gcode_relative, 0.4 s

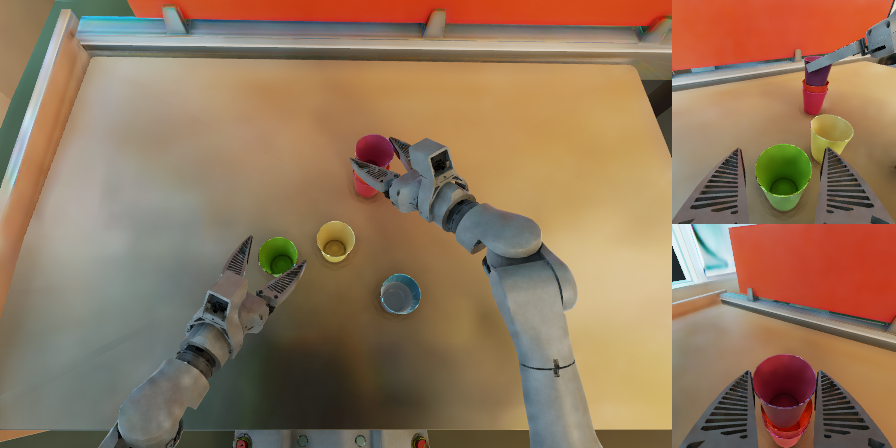R 747 -71 161, 74 47 -49, 53 -85 -1, 83. L 552 121 109, 79 -35 -50, -40 -92 0, 105. Base. Camera 352 23 803, 36 -3 -93, 0 -100 3

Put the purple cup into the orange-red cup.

T1 G91 G1 X0.3 Y0.3 Z-13.6 A0.0 B0.0 C0.0 S70.1
T2 G91 G1 X1.5 Y-0.5 Z-10.0 A0.0 B0.0 C0.0 S106.3
